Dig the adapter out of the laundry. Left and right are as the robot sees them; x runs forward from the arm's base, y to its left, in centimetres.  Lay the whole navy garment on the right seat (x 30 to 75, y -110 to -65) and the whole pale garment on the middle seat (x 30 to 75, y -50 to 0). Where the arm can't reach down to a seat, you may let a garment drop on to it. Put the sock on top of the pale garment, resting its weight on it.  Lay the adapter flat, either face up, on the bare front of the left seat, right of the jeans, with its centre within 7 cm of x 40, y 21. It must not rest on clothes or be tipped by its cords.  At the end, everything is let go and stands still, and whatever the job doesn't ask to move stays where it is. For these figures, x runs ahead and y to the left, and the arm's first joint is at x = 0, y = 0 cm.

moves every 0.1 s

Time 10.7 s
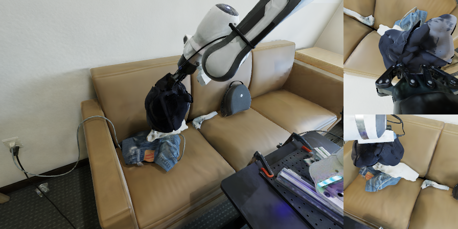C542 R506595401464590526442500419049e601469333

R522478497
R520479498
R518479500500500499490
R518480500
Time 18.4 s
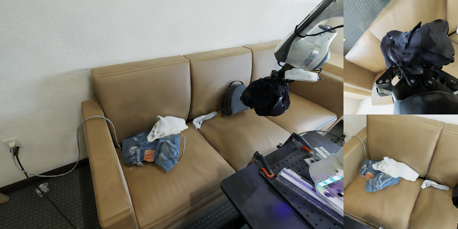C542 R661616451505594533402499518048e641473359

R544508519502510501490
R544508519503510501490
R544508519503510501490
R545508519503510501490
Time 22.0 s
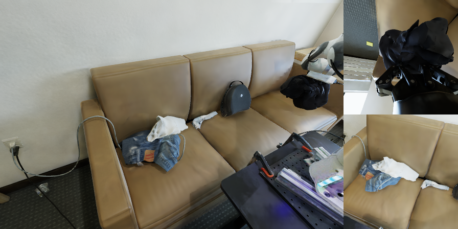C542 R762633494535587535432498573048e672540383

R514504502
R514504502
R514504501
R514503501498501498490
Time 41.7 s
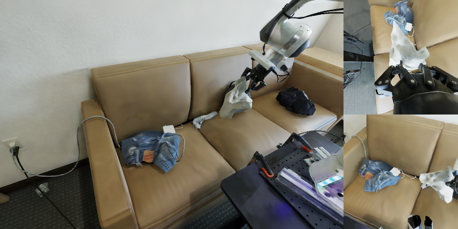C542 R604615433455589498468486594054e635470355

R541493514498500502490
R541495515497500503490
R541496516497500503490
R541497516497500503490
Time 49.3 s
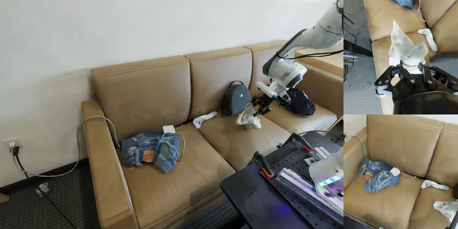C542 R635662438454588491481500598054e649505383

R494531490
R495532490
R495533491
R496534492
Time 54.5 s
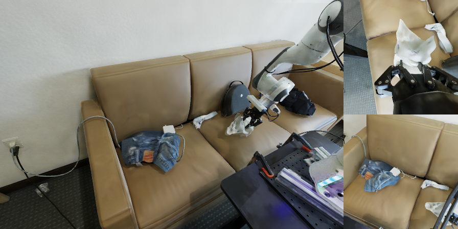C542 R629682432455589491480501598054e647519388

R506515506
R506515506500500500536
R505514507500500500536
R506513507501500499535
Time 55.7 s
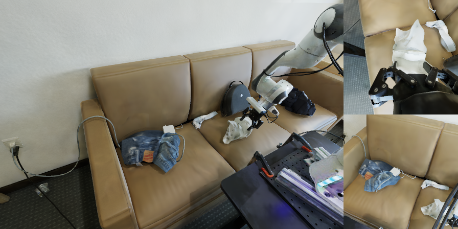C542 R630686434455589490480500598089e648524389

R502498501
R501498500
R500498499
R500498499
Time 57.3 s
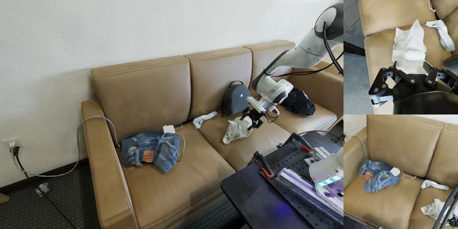C542 R631685434456589491480500598089e648523389

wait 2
R505491501
R509482502
R517466504
R524452504
R519441506500500500500
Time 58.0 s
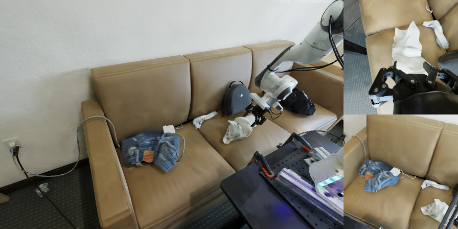C542 R635678436457590492480499598089e649517387

R512435508500500500500
R490448511503499497494
R472463512506498494494
R460478511508497491500
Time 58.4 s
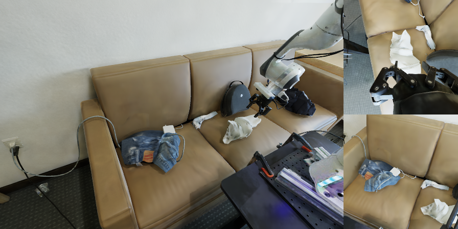C542 R636663441459591496480496598083e648505383

R453490512509498490495
R451495514510499491495
R454497516510500491500
R457497518510500492500
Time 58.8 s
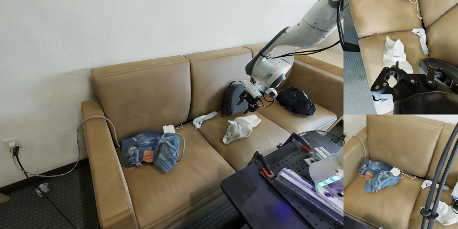C542 R620660446469595505476487596078e636502382

R458497519510500492500
R458498520510500492500
R457502521511500492491
R456506523512500491491
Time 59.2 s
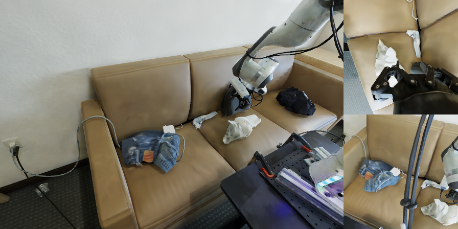C542 R608658451478596515473479594072e626503382

R457511524512500491494
R459521527509501493500
R463530529507501494500
R468536532506501495500
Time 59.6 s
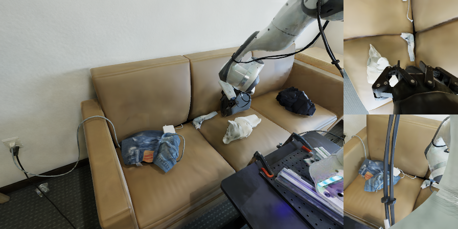C542 R594660456484596522471474592069e614508381

R475544533504501496500
R480549533503501497500
R484550531
R487543526
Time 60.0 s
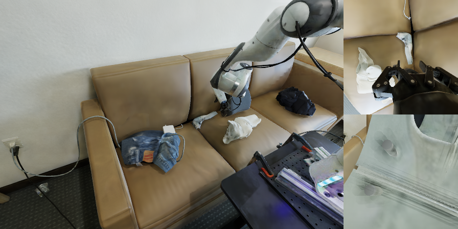C542 R589669462487596525472472592069e606519382

R488539523
R489534520
R489530518
R490527516
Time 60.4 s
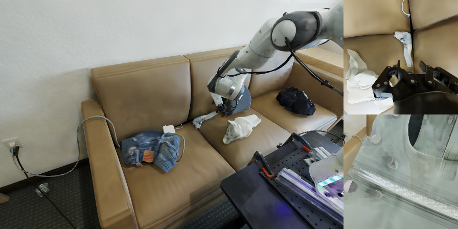C542 R587676466487596526472472592069e604527382

R491524513
R491522511
R492520510
R492519509
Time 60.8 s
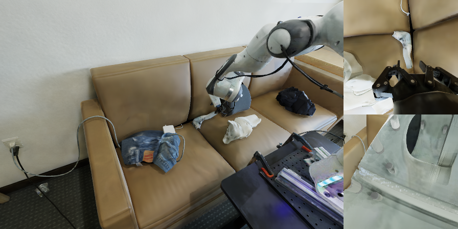C542 R586680468487596526472471592069e603533382

R493517508
R493516507
R493516507
R494514506
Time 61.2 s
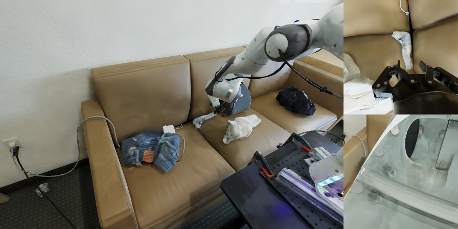C542 R585682469487596526473471592069e603535382

R495512505
R495511504
R495510503
R495510503
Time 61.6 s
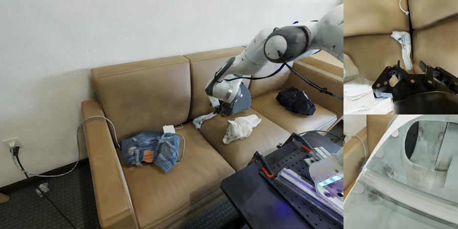C542 R585683470487596526472471592069e603536382

R496510502
R496508502
R497506502
R498504502
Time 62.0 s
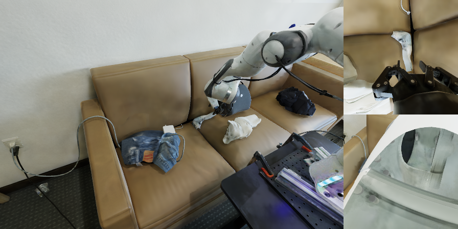C542 R584685470487596525470472591069e601539382

hold
hold
R501498500
R501498499
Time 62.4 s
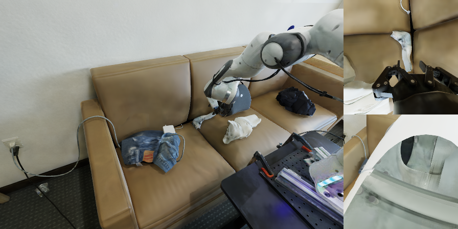C542 R584685471488596526470472591069e601540381

R501498499
R501498499
R501498499
R501498499
R501498498
R500498498
R500498498
R500498498
R499498498
R499498498
R499498498
R499499498
R499499498
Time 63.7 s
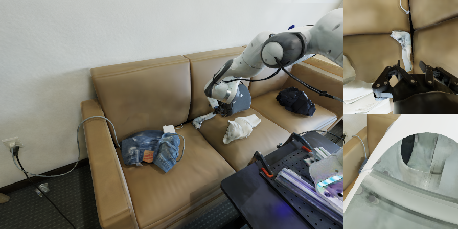C542 R584685471487596526471472591069e601539381

hold
hold
hold
hold
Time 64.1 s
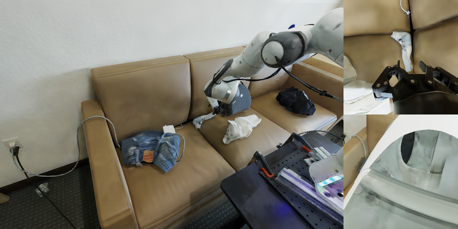C542 R584685470487596525471472591069e601539381

hold
R500515503501497500500
R499530505501495499500
R499532506501495499500
R498543511502493498500
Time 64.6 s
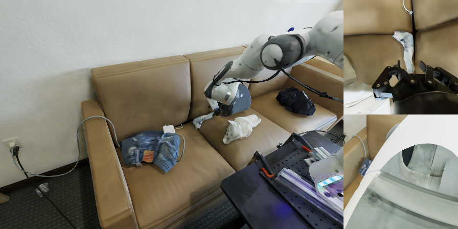C542 R584689469486596524469473591069e602543382

R497546514503492498500
R497546516504492498500
R498538516504493498500
R498534516504495498500
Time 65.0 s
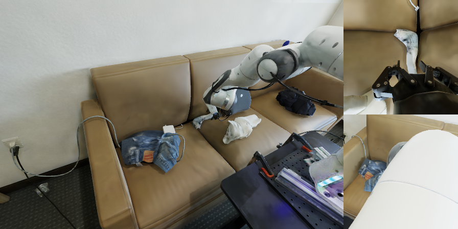C542 R583698470486596524464473589069e603553381

R497530516503496498500
R497524515503497498500
R497522513503498498500
R496521511503498498500
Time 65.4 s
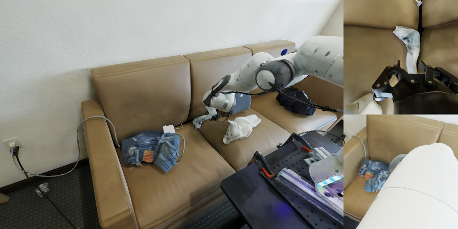C542 R583703472485596524462472588069e605560379

R495520510503499498500
R495520509502499498500
R496518508502499498500
R496517507502499498500
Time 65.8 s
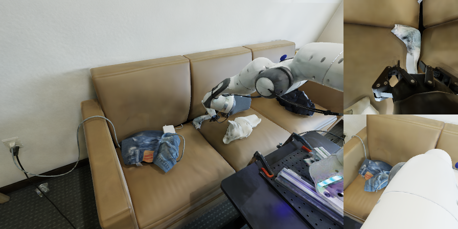C542 R583706474485596524463472589069e606565378

R495516506503498498500
R495515505503498497500
R496513504503499498460
R498510506503501499460
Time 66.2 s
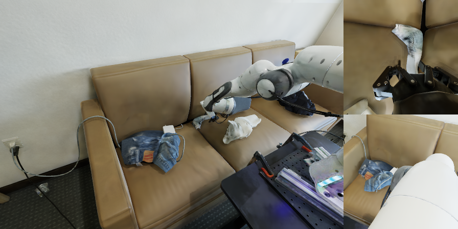C542 R582708474487597523460474588060e609568378

R499508506504501500460
R498507506504500500460
R497507504504500500460
R497507503503500500466
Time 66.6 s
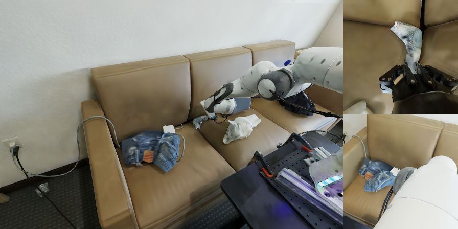C542 R582708476487596525461472588023e610569378

R498506501502500500475
R500509496500500500480
R502509495499500500480
R503508493499500499480
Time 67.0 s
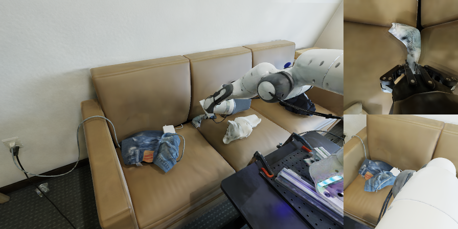C542 R581708478486595527461469587020e611571377

R505509492
R505509491
R505507492
R505507493
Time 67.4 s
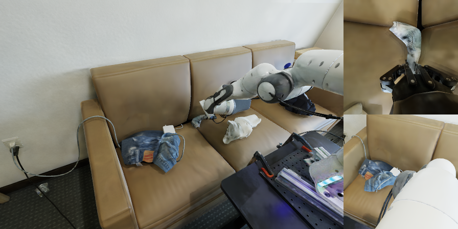C542 R581709477486595527461470587020e611572377

R505507493
R505506493
R504506493
R504506494
R504506494
R504506494
R504506494
R504506493
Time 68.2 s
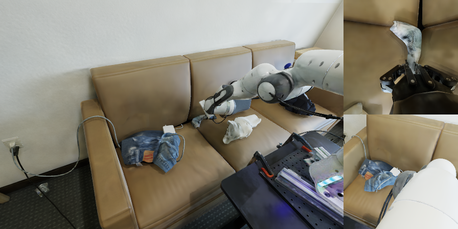C542 R581709477487595527461470587020e611572377

R504506493
R505496491
R506486489
R508466486
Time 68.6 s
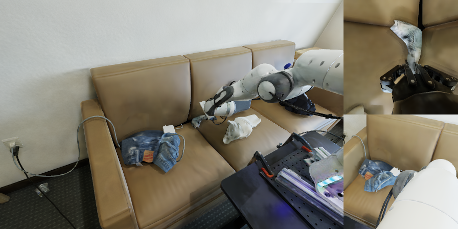C542 R581709476487595530462468587020e611570378

R510447484496499499490
R516425481495498499490
R511428487496498500490
R511411490498498501490
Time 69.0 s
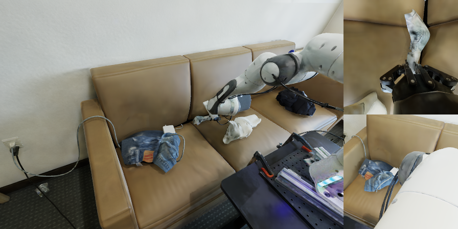C542 R587704469488596525462472588020e611557383

R502420499
R497430504
R507425502502498501490
R519418500503498501490
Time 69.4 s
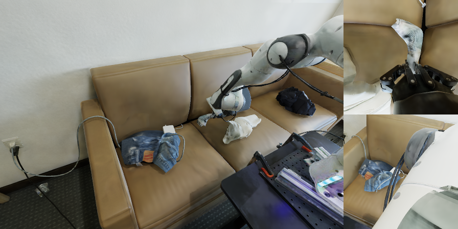C542 R590694465489597523461474589020e613543386

R517425504503499502490
R522424503503499502490
R525425503503499502490
R530427502504498502490
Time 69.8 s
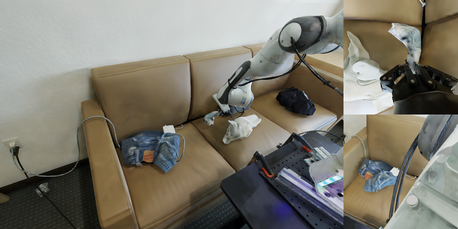C542 R599685462488597523462475589020e619531388

R533428502504498501490
R536430502504498501490
R537431502504498501490
R538435502504498501490
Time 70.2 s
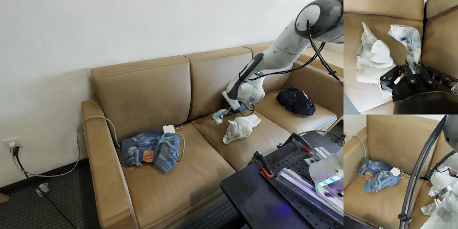C542 R609678459488597522463475589020e627522388

R540439503504497501490
R542442503505497500490
R544448504500494505490
R544454504495490509490
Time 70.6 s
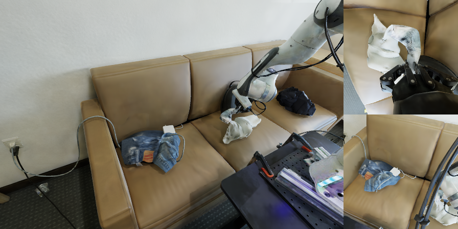C542 R623672454485597519462476589020e641515387

R546462506491487512490
R550467509489486514490
R547473513490487513490
R539478517492488512490
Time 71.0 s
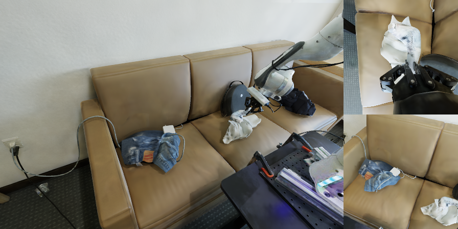C542 R637671449469595502456484588020e661514384

R529483521495489510490
R516484523499492507490
R512485525500493505490
R512484524500493504490
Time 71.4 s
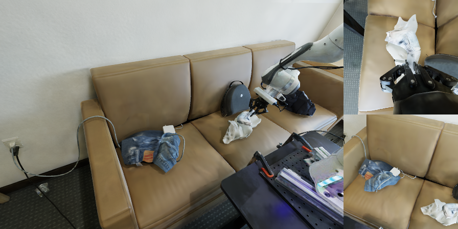C542 R642673448462592492451487586020e668519383

R514482524500494504490
R517480525501494504490
R518479524501495503490
R518478524501495503490
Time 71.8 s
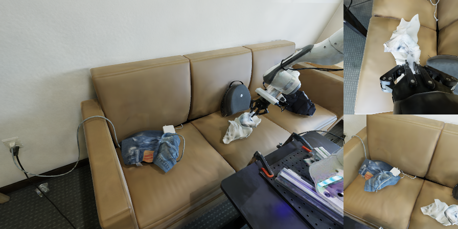C542 R644675447458590487449488585020e670523383

R515477524502496502490
R514477524502496501490
R515477523502496501490
R513476523503496501490
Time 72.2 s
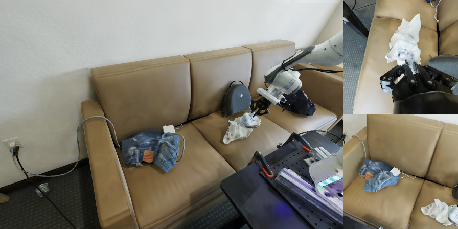C542 R646676447456588484448489585020e671525383

R513475523504496500490
R512475523504497500490
R510474522504497499490
R510473523504497499490
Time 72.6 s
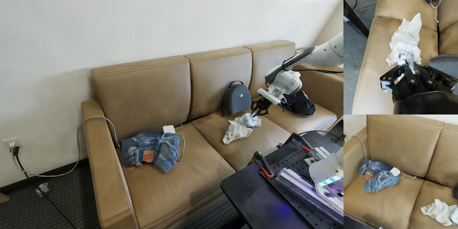C542 R647676448455588484447489584020e671526383

R510473522505497499490
R508474519504498499490
R504479511
R501486504
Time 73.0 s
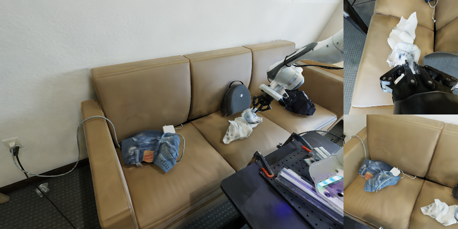C542 R650670454456589486446486583020e671524382

R498494499
R497500496
R497503495
R498502496
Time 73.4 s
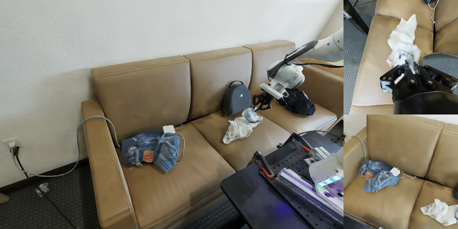C542 R649669453456589485445486582020e671523382

hold
hold
R502500503
R502500503
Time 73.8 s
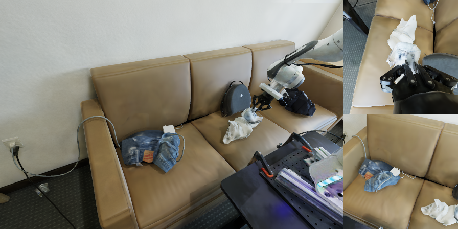C542 R649669453456589486446486583020e671523382

R502500502
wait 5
R499503500
R500506500
R500508500
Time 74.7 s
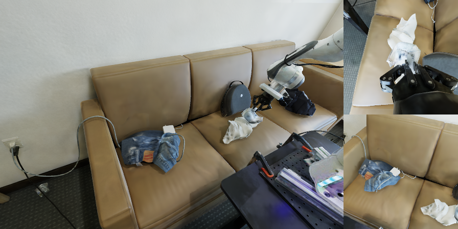C542 R649670453456589486446486583020e671523382

R500511500
R499513501
R499514502
R498516502
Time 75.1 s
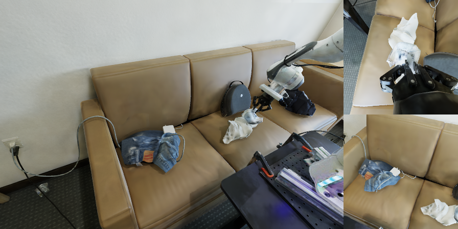C542 R649671452457589486445487583020e670523383

R498517503
R499517504
R499518506
R499518507
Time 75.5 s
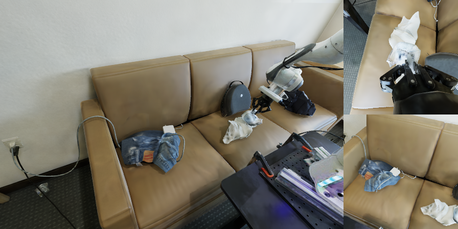C542 R649673451457589485445487583020e670525383

R499518508
R499519508
R500519508
R500519508
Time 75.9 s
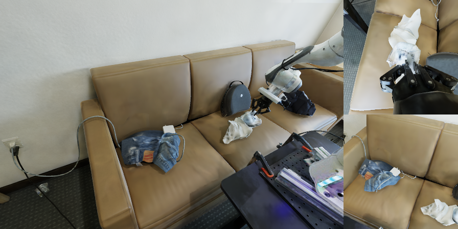C542 R649676451457589485445487583020e670527383

R500519508
R500519508
R499519508
R499519507
